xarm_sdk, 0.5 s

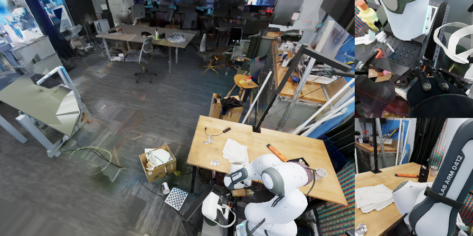R 140 118 -74, -52 -20 -83, -36 93 0, 19. Camera -365 410 1286, 66 22 -72, 32 -95 0
arm.set_servo_cartesian([139.6, 118.1, -73.9, -180.0, -33.6, -158.8])
arm.set_gripper_position(188)

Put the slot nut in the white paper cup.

arm.set_servo_cartesian([127.4, 113.2, -96.4, -180.3, -33.1, -159.1])
arm.set_gripper_position(187)
